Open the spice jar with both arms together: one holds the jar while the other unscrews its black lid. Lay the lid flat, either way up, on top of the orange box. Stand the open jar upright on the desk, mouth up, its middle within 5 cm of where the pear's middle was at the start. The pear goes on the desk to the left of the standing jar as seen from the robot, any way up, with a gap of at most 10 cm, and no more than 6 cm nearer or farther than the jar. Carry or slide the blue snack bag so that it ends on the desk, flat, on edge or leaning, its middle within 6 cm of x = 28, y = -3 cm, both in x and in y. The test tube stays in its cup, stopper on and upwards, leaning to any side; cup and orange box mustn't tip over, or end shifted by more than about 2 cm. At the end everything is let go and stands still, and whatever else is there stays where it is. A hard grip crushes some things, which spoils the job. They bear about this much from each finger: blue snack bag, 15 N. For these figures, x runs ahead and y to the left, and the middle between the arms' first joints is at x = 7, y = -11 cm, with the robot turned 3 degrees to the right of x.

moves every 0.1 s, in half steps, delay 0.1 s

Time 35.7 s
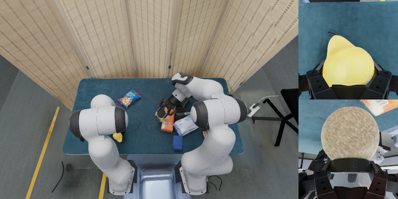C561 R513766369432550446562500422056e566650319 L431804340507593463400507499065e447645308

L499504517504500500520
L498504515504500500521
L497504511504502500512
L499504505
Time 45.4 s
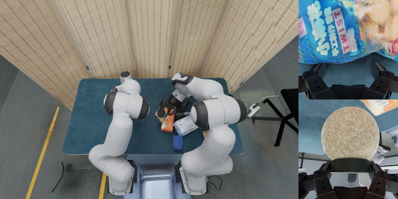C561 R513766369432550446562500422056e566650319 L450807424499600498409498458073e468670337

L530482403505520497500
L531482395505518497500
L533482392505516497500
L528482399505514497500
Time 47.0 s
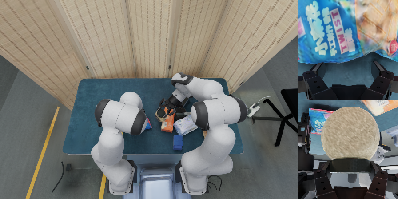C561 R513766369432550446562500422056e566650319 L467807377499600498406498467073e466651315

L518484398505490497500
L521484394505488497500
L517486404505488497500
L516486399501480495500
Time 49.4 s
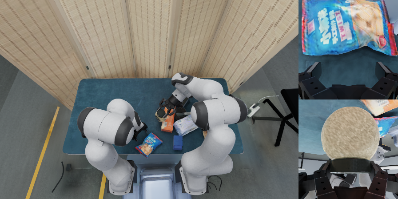C561 R513766369432550446562500422056e566650319 L477801338529590467427498431085e453644302

L490456506
L497472495
L500486488
L500494484
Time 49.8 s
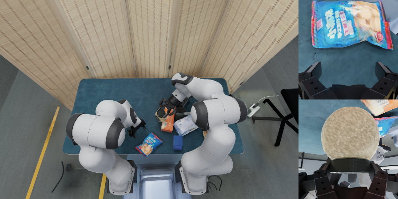C561 R513766369432550446562500422056e566650319 L475795342531589468428500430085e446642297

L497496483
L497496483
L498496485
L500496488
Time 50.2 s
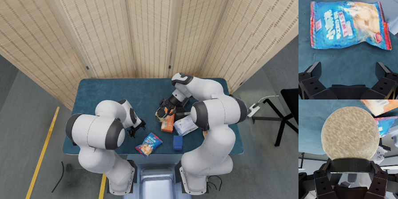C561 R513766369432550446562500422056e566650319 L475795341531589467428499431085e445642296

L500496493
hold
hold
hold
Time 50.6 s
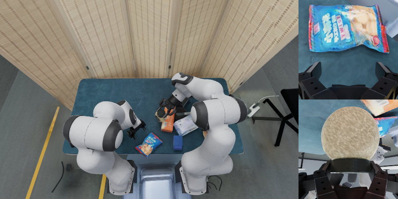C561 R513766369432550446562500422056e566650319 L475794339532589467428500431085e444641295

L498502504
L498504504
L498504504
L498504504
L498504504
L498504504
L499504503
hold
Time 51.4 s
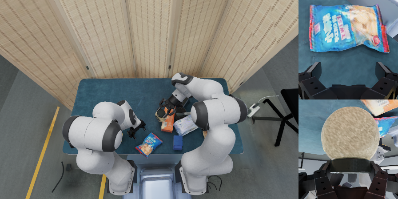C561 R513766369432550446562500422056e566650319 L475794339532589468428500431085e444641295

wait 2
L496490505
L492478510
L478458522489502490500
L470438536479502480500
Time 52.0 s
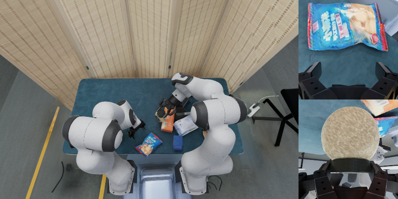C561 R513766369432550446562500422056e566650319 L474794340530589467427499431085e443641295

R489502493 L456438552469502467500
R477504486 L444448566464506463500
R453508472 L433470571460508461500
R432514461 L430490574459512462500
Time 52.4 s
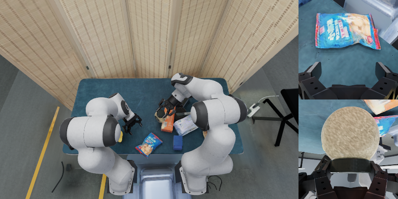C561 R511767368432549446562500422056e566650319 L468785345542579456428499431085e442642299

R444512466 L455506557469510472500
R439512460 L466516556473510474500
R436510459 L474516550472510473500
R428510454 L474510553472508468500
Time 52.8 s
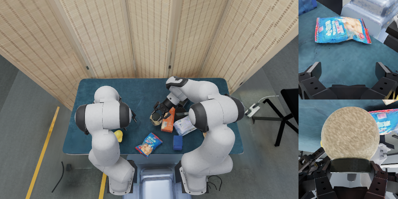C561 R502769363432548445563500422056e563650319 L458784352549566443426497433085e450649316

R421508450 L469510558473506467500
R419508446 L468514559472506465500
R419508446 L469516558472506465500
R444504461501502495490 L482514548480504470500
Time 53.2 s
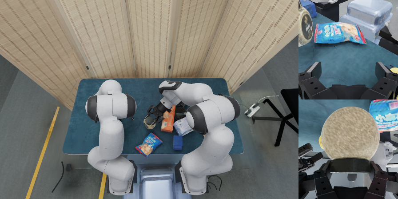C561 R489771356431548445563501422056e560649318 L452785357553552433424495436085e453660332

R446504460501502495490 L489514544485504474500
R442506462501504495490 L496510540487502475500
R430508458501504495490 L498504539487502475500
R445506463501502495490 L500500535491500477500
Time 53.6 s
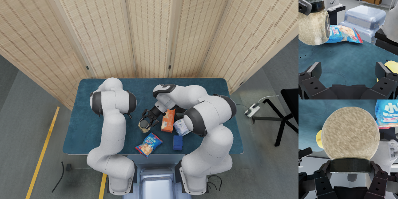C561 R480773350431548445563501422056e557649317 L448788361555542428422494438085e452670342

R442516462501502495490 L503498528495500480500
R441526463501502495490 L508496521499498482500
R440532466501502495490 L510492517500498484500
R449550470 L514490515501498486500
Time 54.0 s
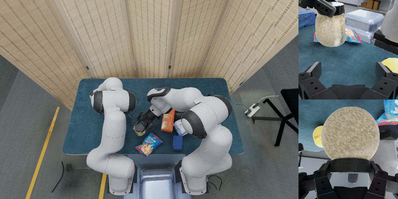C561 R471774344431549446562501422056e554650316 L447789363555537426421494438085e451675346

R459564478 L514488515502498485500
R473564490 L510492513502498487500
R481558500 L505496509502498492500
R484548508 L502500503
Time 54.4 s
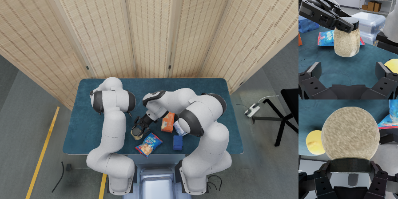C561 R467782339432550446563500422056e550652319 L448787365558535426422499438085e450676346

R484542512
R484528512
R486518511
R487510510
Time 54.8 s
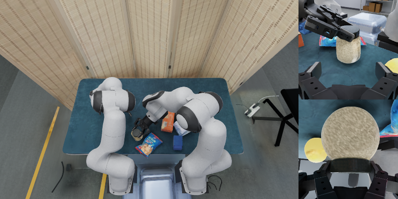C561 R466787339432549446562500422056e549655324 L448788365559534427422501438085e450676347

R487506510
R487506510502500499529
R490506506502500499529
R493506504500500500528
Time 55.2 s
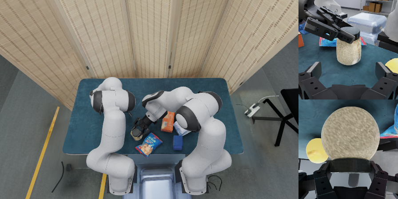C561 R465787340432550446562500422061e549656325 L449788365559534427422501438085e450676347

R498508501499500498521
R504510500499502498512
R504508500
R504506500
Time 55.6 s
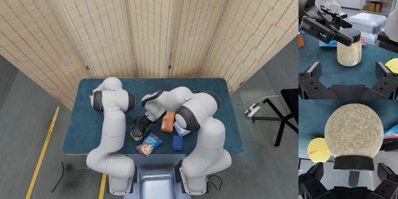C561 R464787340432550446562500422085e548656325 L449788365559534427422501438085e450676347

R503502498
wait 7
R502490499501502497500
R502484499501504495500
R504474500500512488500
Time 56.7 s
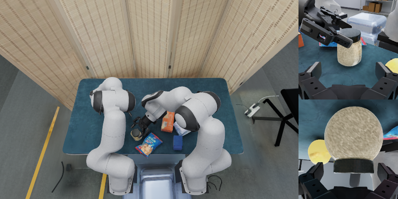C561 R464788341432550447561500421085e548656325 L449788365559534427422501438085e450676347

R506466499499518482500
R508462498498528473500
R509462495498534466500
R509466492498538462500
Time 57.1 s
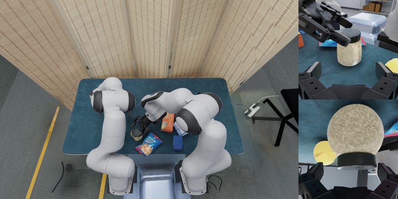C561 R464786342431555453553496416085e548653320 L449788365559534427422500438085e450676347

R511470491499540459500
R511478491499542459500
R512482493497542460500
R510486494497542460500
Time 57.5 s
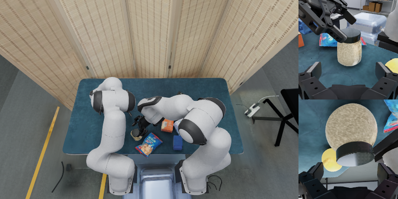C561 R464784342435568467535487407085e548648309 L449787365559534427422500438085e450676347

R511488496496544463500
R510490497496544463500
R509490495496544463500
R509490495498542462500
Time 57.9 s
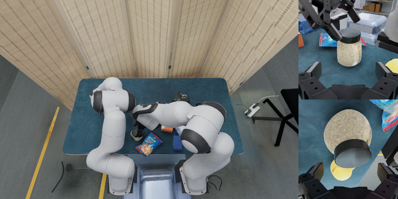C561 R465784342443580479511482402085e548645302 L449787365559534427422500438085e450676347

R510492497498542462500
R508492498498542462500
R510492497498542462500
R510494497498542462500 L505504492
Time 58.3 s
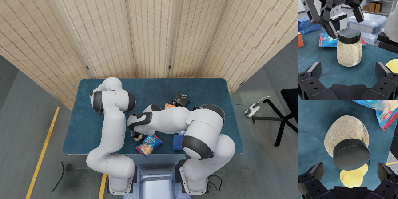C561 R465784342456589489487482403085e547645298 L449787365559534427422500437085e450676347

R511494498499544463500 L511508484
R512494500501546462500 L521512473
R514496501500544465500 L527516467
R515496502500534472500 L526512473
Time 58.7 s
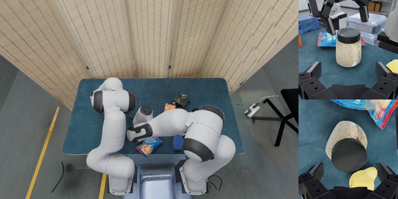C561 R464783342472596496466486407085e546644297 L450789363558535426422499438085e451675346

R516496500499530475500 L525510476
R515494502497528476500 L524508481
R512492504497526476500 L523508484
R510492505498524478500 L521508485
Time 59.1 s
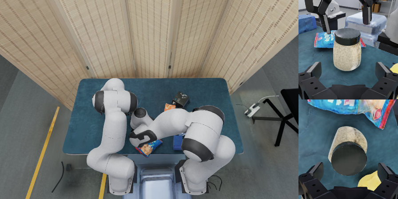C561 R466784341482598499452491413085e546644296 L453790358557535426421498438085e453674345

R509492507499516482500 L518506491e491492496
R509494507499518482500 L516506492e491494496
R509496507499520479500 L516506492
R510496508499524475500 L515506491
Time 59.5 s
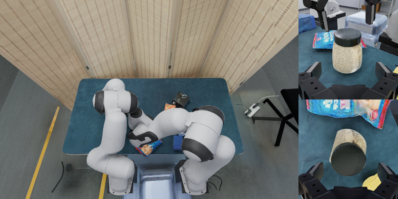C561 R466783341489599500444493417085e546644296 L454791356557535426421498438085e453673344

R508498509499522475500 L515506491
R506500510500516481500 L514504496
R505504513499512487500 L512502500
R505506513501508490500 L509500504
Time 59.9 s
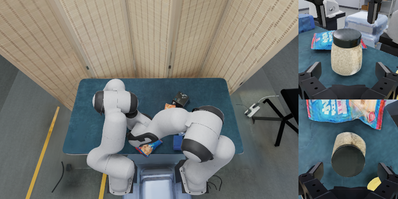C561 R466782340496600500437497422085e546645296 L455792354557535426421498438085e453672344

R507506512499506491500 L509500507
R507506512499504491500 L509500507
R503504510500504493500 L509502507
R501504509 L506502506
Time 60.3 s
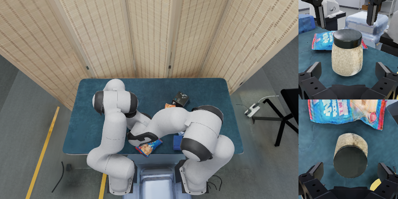C561 R467783341499600500435499424085e545645297 L456792354558535426421499438085e453672344

R499502503 L502502503
hold
hold
hold
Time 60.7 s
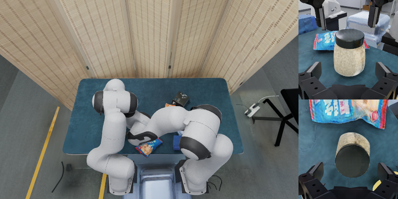C561 R467783342500600500435500424085e544645298 L457792355558535427422499438085e453672344

hold
hold
hold
hold
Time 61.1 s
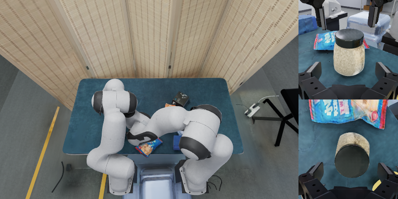C561 R467783342500600500435500424085e544645298 L456792355559534427422500437085e452672344

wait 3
L504506495
L509512488
R502506496 L514520477
R503514493 L520526467
R502524492 L523526461
R503532489 L525524457
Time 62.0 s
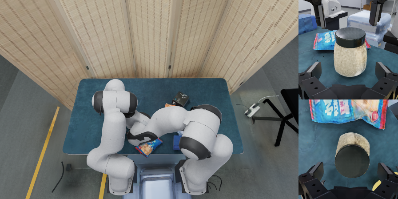C561 R467783342501600500435501424085e544645298 L458794353559535427422501437085e453672344

R499540491 L525522457
R497542495 L526520459
R496536498 L526518459
R495528499 L526516459
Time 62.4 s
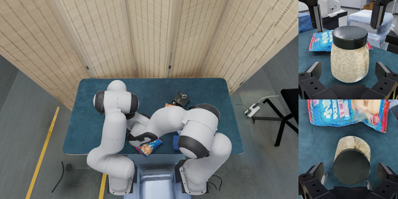C561 R468787341502600500435501424085e543646299 L462797348559534427422501437085e455672344

R495518499 L524514462
R493514500 L523512465
R493512500 L517506474
R493512500 L509502480
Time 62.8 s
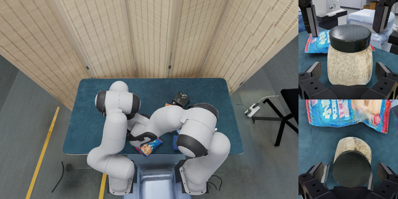C561 R468788341502600500435501424085e542647300 L465800344559534427422500438085e456672343

R496510498 L504500488
R499508498 L504498491
R500504500500500500460 L502498492501498502460
R500502500500500500460 L502498492501500502460
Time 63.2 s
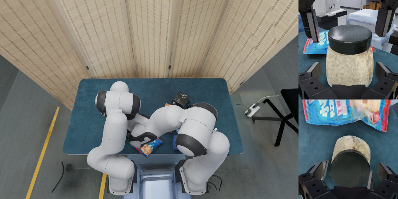C561 R467789341500600500435500424083e541647301 L466800343559534427422500438083e457672343

R500500500500500500460 L502498492500500500461
R500498500500500500466 L501500495500500500471
R500498500500500500474 L501500497500500500480
R499498498500500500481 L501500497498500501480
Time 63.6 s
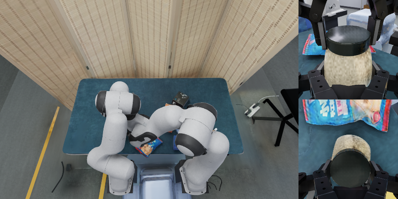C561 R467790341500600500435500424057e541647301 L466800342559534427422500437063e457672342

R499498498500500500481 L501500497498500501480
R499498498500500500481
hold
hold
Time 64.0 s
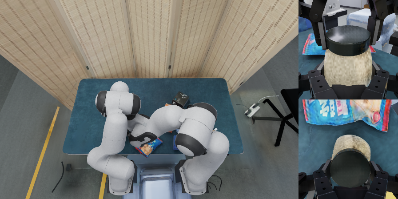C561 R467790341500600500435500424057e541647301 L466800342559534427422500437063e457671342

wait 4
R500500500500476500490
R500500500500454500490
R500500500500434500490
R500500500498422501490
R501500502498418501490
